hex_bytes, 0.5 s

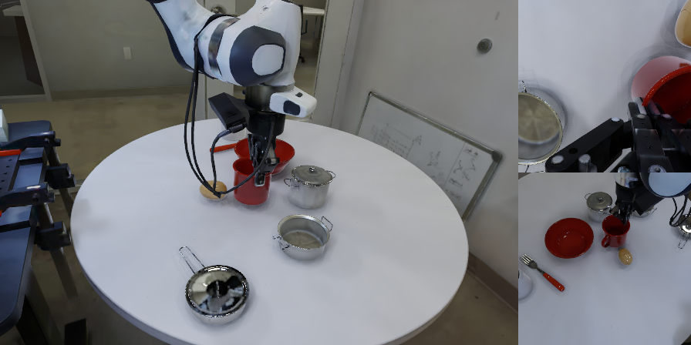R 23 371 599, -4 100 -1, -34 0 94, 5. Camera 450, 3 51 86, 100 -6 0

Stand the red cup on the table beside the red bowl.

8138058247F6819808FF3
